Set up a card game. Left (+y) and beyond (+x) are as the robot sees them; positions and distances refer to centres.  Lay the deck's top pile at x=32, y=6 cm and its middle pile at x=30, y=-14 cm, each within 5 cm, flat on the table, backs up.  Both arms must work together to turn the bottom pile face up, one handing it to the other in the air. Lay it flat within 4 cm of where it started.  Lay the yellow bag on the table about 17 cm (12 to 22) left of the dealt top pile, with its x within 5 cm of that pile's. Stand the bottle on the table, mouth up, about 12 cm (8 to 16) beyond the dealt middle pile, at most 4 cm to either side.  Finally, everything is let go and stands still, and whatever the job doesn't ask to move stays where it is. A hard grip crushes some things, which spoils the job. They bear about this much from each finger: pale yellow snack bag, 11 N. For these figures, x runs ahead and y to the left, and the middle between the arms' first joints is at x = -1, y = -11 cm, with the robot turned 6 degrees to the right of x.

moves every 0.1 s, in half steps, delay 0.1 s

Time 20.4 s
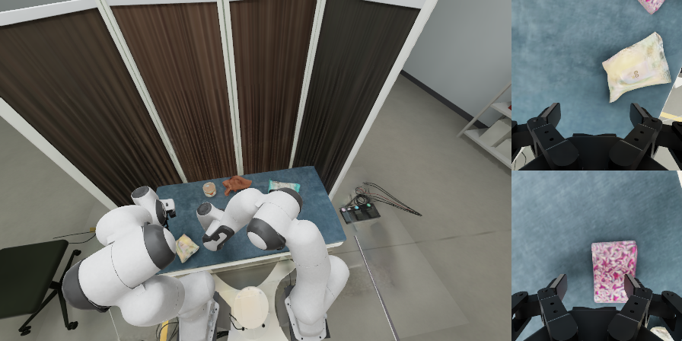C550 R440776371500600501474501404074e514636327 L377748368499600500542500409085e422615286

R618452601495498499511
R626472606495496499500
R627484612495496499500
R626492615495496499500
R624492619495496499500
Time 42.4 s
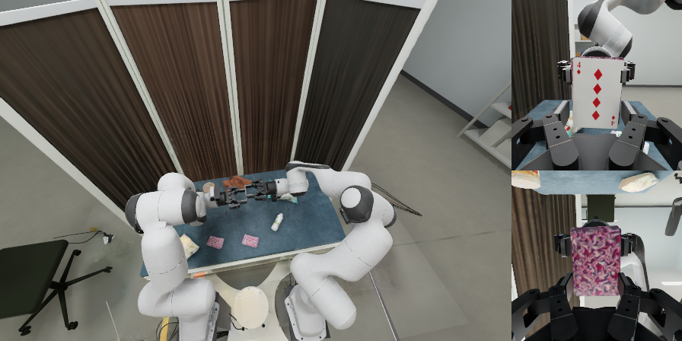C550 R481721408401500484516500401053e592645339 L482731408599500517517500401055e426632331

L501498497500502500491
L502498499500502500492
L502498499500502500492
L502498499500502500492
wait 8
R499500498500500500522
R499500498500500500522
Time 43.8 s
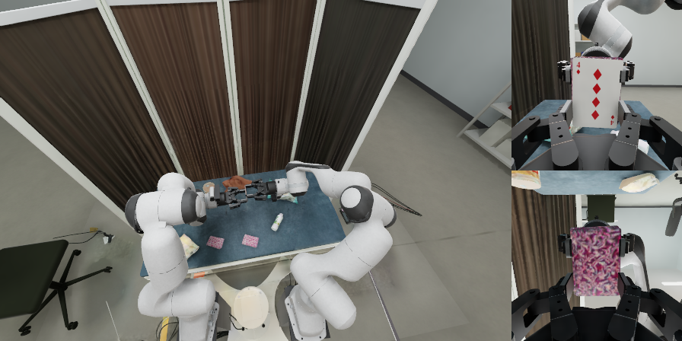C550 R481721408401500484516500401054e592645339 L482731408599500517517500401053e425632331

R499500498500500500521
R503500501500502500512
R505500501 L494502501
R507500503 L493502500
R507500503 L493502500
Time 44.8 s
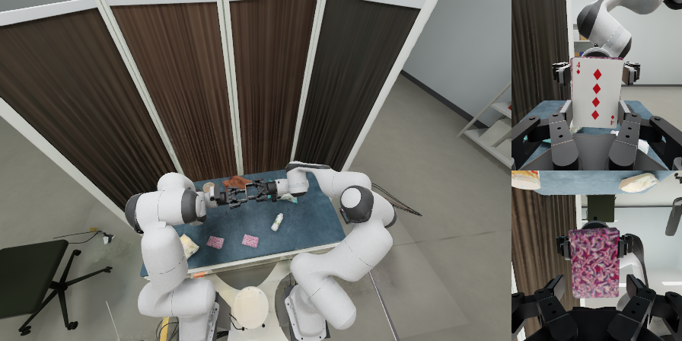C550 R481722408401500484516500401075e592645338 L482731408599501516516500401053e425632331

R516498504 L495500496
R536500506 L491500496
R573504509502500492500 L487510501497500511490
R605508511504498484500 L486520504496500524490
R628514506506494464500 L495538515492500545490
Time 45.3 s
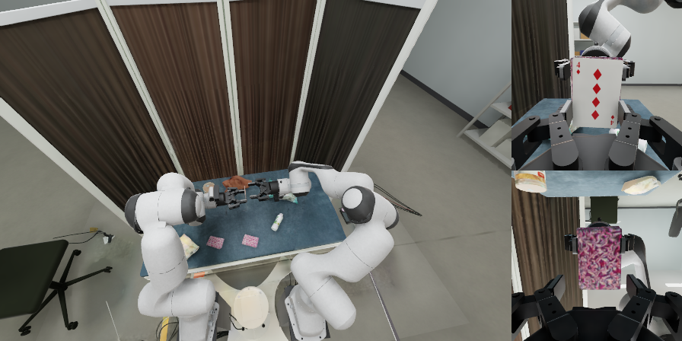C550 R488723410401503487513501401075e592643336 L480733407599504516516499401053e426631330

R639520505505494447500 L506546522491500562490
R638522503508492432500 L518548529491500573490
R634524500508492420500 L523546530491500578490
R633524499507492416500 L521546531491500578490
R634526500507494411500 L520550532491500578490
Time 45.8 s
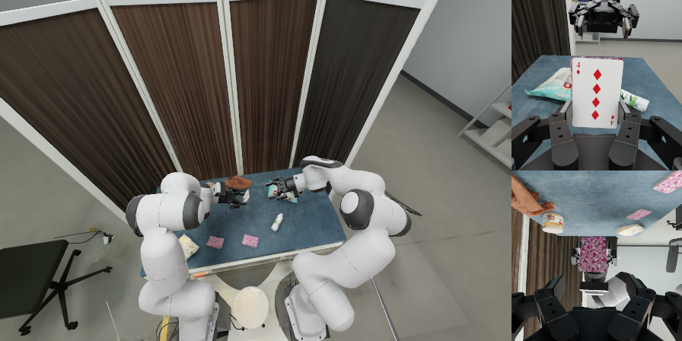C550 R514729412409539487514502401075e585632326 L481745411588546513516498401053e432628325

R638530503509496410500 L516552535491500578490
R640534506510498409500 L517556536491500578490
R627534505510500417500 L518556538493498577490
R614532503508500425500 L521558541493498577490
R593528499506500438500 L520564544495498576490
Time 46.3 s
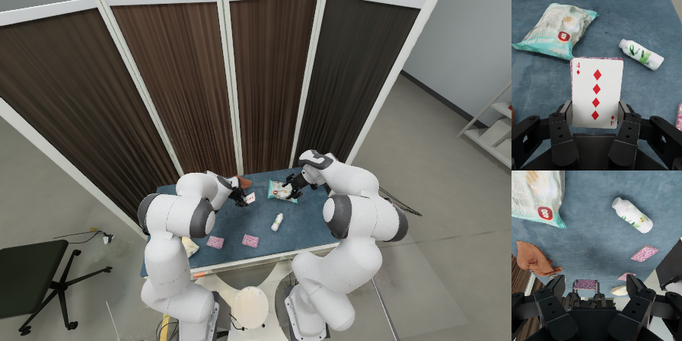C550 R539735414440580491516501401075e570622317 L483756414554584506515497401053e442628323

R580526500504500446500 L517568548495498576490
R563520499505500457500 L516576549496498570490
R549516500503500466500 L516580549499498564490
R533512501502502476500 L515582544501498548490
R524508502500502481500 L514582538501498537490
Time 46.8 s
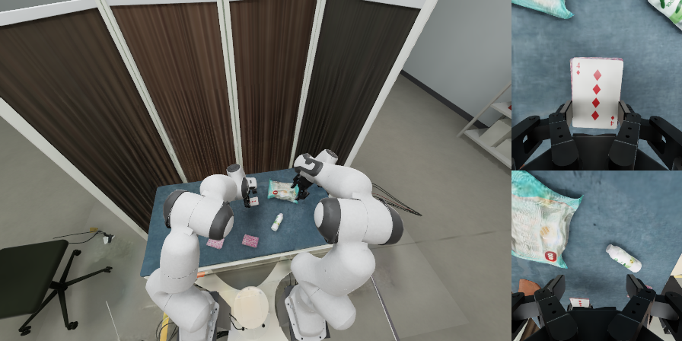C550 R550738414461592494516501401075e564620314 L484768418513599500516498401053e454635327

R515506502500500488500 L510572531503500524490
R511504503499500491500 L507562526503500517490
R507504503500500493500 L507546524503500512490
R507504503500500493500 L512532523505500509490
R507504503500500493500 L515520521506500506490
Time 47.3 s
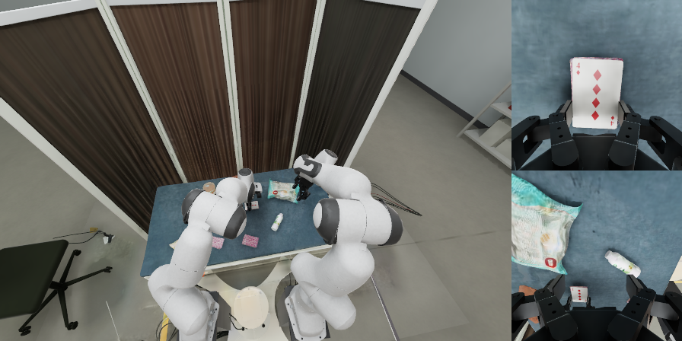C550 R552738414463593494516500401075e563619314 L483780419501600498517497401053e462643332

R504504502500500493500 L517510520507502503490
R504502502499500494500 L516504518507502503490
L515500517507502503490
L517500516507502503490
L516500514505502501490
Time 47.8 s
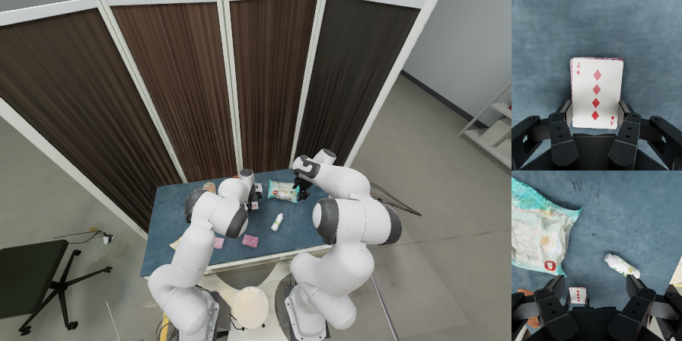C550 R552739414466594494516500401075e563619314 L483782420500600498517498401053e463645333

L516500514505502501490
L514500512
L509502511505500501517
L504502507503500501517
L499502503503500501517
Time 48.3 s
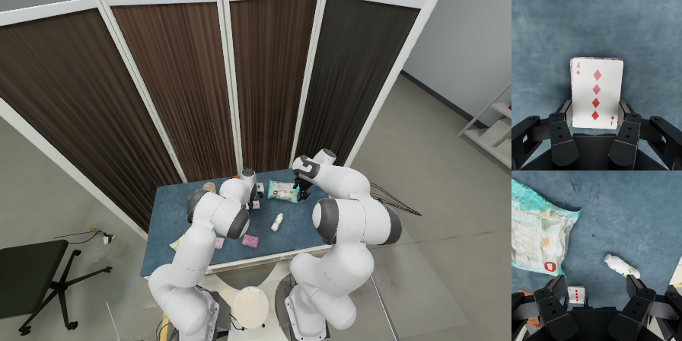C550 R552739414466594494516499401075e563619314 L486782421500600500516500401062e464645333

L498500501500500500508
hold
hold
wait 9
R487514489499490503491 L489482493
R476524480498478504491 L478464487
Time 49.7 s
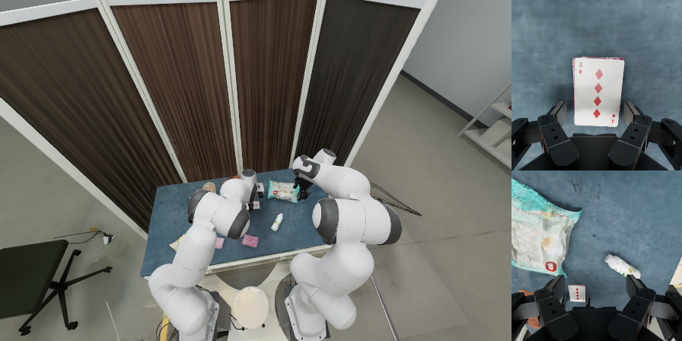C550 R552739414467594494516500401072e563620315 L485782422500600501516501401070e464644333

R454546463494456509494 L448432473
R436566445491438512500 L420406457
R425578435491428515500 L388396435
R422584433490424518500 L367394417
R422582433490422518500 L351402401495502496500
